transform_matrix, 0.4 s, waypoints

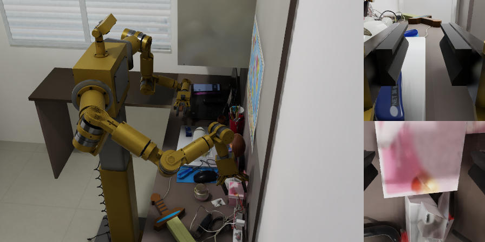R 616 -309 72, 31 0 -95, 95 -2 31, 78. L 296 256 123, 0 -100 -3, -100 0 -1, 29. Camera 485 -1560 1322, -8 82 -56, 100 10 0
right matrix: 0.024 0.950 0.312 0.616 1.000 -0.024 -0.003 -0.309 0.004 0.312 -0.950 0.072; gripper: 0.078
left matrix: -0.008 -1.000 -0.002 0.296 -0.032 0.002 -0.999 0.256 0.999 -0.008 -0.032 0.123; gripper: 0.029

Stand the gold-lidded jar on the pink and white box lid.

right matrix: 0.023 0.950 0.312 0.612 1.000 -0.023 -0.002 -0.309 0.005 0.312 -0.950 0.081
left matrix: -0.007 -1.000 -0.002 0.297 -0.032 0.002 -0.999 0.256 0.999 -0.007 -0.032 0.123; gripper: 0.030
